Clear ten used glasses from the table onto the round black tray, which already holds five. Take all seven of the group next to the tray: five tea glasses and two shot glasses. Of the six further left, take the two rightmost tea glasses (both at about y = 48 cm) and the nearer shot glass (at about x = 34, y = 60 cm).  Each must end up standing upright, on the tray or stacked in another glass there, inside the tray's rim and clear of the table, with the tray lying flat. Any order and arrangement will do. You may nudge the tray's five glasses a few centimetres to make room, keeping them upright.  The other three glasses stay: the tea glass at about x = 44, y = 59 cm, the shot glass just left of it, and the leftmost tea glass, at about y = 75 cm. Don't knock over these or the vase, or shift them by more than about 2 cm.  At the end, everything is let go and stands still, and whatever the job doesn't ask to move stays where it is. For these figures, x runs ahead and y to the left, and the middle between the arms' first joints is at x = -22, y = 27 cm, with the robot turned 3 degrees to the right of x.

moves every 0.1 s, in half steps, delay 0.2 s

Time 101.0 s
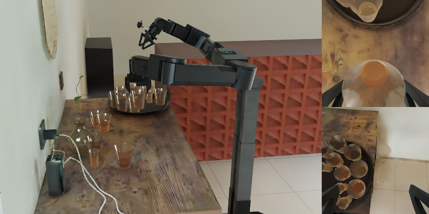C520 R469612801438577485476500597098e565601842 L474645691499594535600499507077e514587610

L509462646501514504490
L505464645501510504504
L507468644501510504500
L507472644502510504490
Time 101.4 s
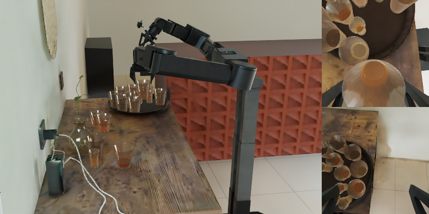C520 R469612801438577485476500597098e565601842 L478640719502594534600499497077e506584632

L505482630502508502490
L501492615502506502504
L498510575
L496524545502502500490
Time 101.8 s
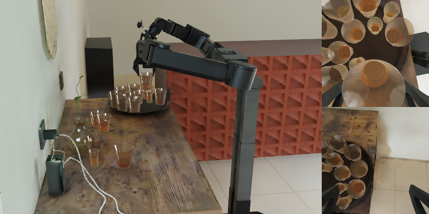C520 R469612801438577485476500597098e565601842 L480639745503594534600500490077e503584653

L496530517
L493526505
L501514504498500500504
L502506504
